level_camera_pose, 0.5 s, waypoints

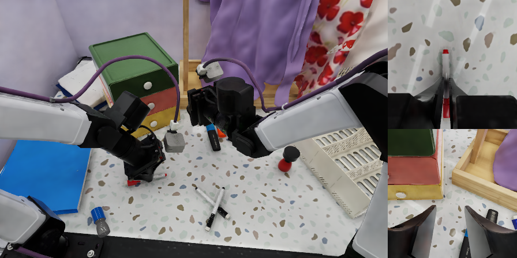R 13 448 491, -47 23 85, 88 -1 48, 45. L -106 548 320, 50 86 12, 29 -4 -96, 8. Camera 568, 1 75 66, 100 -2 0
R503612373453523585588499548045 L473637330550586512529496404008

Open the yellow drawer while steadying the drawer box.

R503612373453523585587499549044 L472624332550585516530501405000
